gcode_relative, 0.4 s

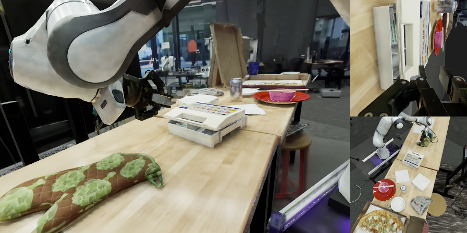R 389 337 150, 18 -89 -42, 7 -41 91, 27. Camera -75 581 276, 82 -47 -32, -52 -85 -9

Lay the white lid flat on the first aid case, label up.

G91 G1 X0.1 Y0.2 Z0.7 A-0.1 B0.2 C0.0 S26.7
